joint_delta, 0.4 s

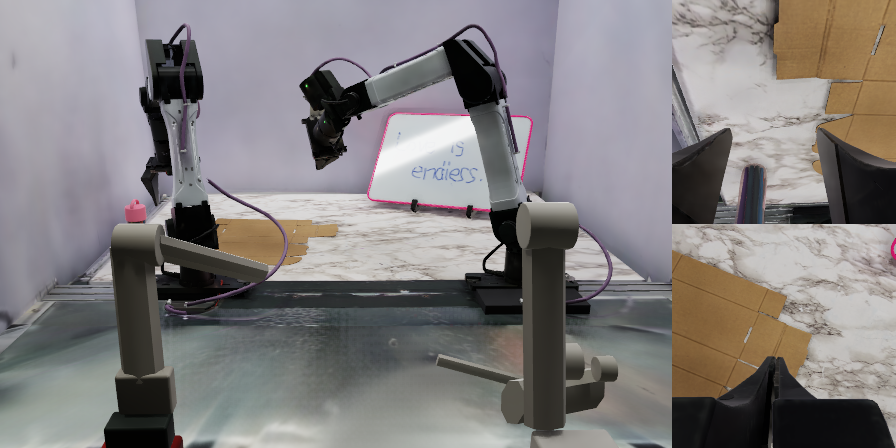R joints 59 107 85 -14 36 19, 334 79 185, 83 26 -49, 33 -94 6, 0. L joints 20 106 84 -55 8 19, 341 429 98, 25 -4 -97, 1 -100 4, 70. Camera -1078 50 461, 96 -1 -29, -1 -100 0

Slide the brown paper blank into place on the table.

R507641650420449554500 L430589549554479466499
